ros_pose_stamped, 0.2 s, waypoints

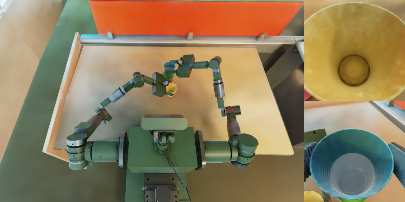R 579 -79 232, 30 83 -47, 94 -35 -1, 78. L 480 -96 104, 1 -80 -60, -100 -1 0, 74. Camera -179 43 1197, 46 0 -89, 0 -100 1
right_pose: {position: {x: 0.5787, y: -0.0794, z: 0.2324}, orientation: {x: -0.705, y: -0.490, z: -0.420, w: 0.296}}
right_gripper: {position: 0.0777}
left_pose: {position: {x: 0.4798, y: -0.0955, z: 0.1041}, orientation: {x: 0.634, y: -0.630, z: 0.320, w: 0.315}}
left_gripper: {position: 0.0741}

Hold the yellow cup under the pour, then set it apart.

right_pose: {position: {x: 0.5787, y: -0.0794, z: 0.2325}, orientation: {x: -0.705, y: -0.490, z: -0.420, w: 0.296}}
right_gripper: {position: 0.0651}
left_pose: {position: {x: 0.4781, y: -0.0363, z: 0.1031}, orientation: {x: 0.611, y: -0.655, z: 0.302, w: 0.327}}
left_gripper: {position: 0.0603}
